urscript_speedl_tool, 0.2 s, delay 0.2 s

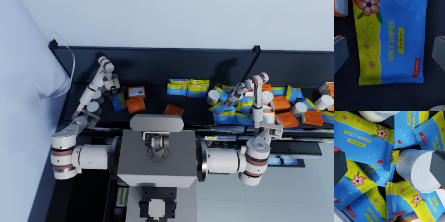R 383 1038 639, 1 94 35, 52 -30 80, 78. L -324 1132 693, 5 99 -14, -94 0 -34, 78. Camera 1171, 0 88 47, 100 0 0

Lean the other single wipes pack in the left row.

speedl(in_tool([0.000, 0.000, 0.000, 0.00, 0.00, 0.00]), a=5) # right
rq_move(1) # right
speedl(in_tool([-0.003, 0.001, 0.050, -0.01, 0.01, 0.01]), a=5) # left
rq_move(1) # left
